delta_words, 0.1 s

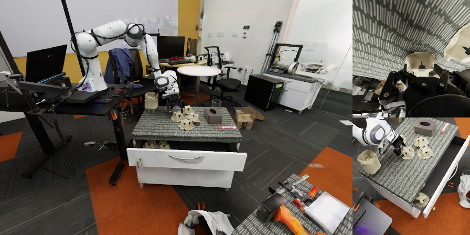R 5 568 1117, 15 92 -37, 92 1 39, 88. Camera 598, 0 47 88, 100 0 0

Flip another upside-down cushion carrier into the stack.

R right 2 near 2 tipaway 0
